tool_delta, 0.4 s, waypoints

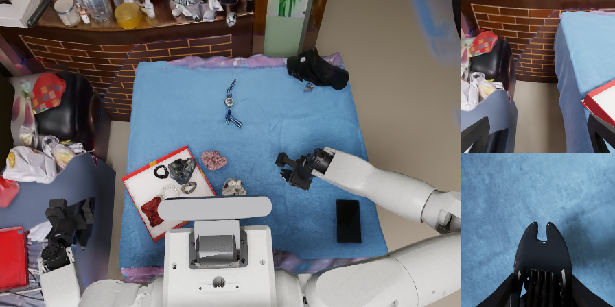R 199 1259 495, -28 95 12, 41 1 91, 43. L -531 1183 392, -4 37 93, 100 0 4, 89. Camera 1343, -2 90 43, 100 2 0

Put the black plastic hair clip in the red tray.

R591438514514500451495 L500500500500500500500
